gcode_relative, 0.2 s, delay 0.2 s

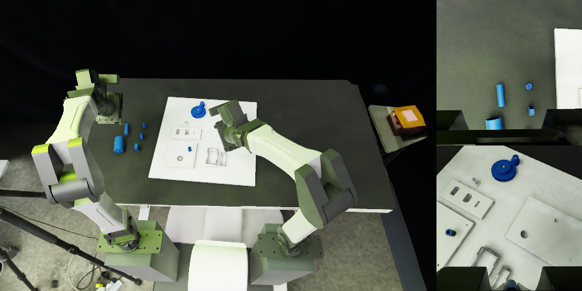R 309 -53 92, 54 28 -80, 45 -89 0, 13. L 371 336 128, 55 1 -83, 1 -100 0, 28. Camera -172 -42 878, 52 3 -85, 3 -100 -1

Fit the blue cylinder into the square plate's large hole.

T1 G91 G1 X-2.8 Y20.8 Z-0.2 A0.2 B0.5 C2.8 S0.0
T2 G91 G1 X0.0 Y0.0 Z0.0 A0.0 B0.0 C0.0 S28.0
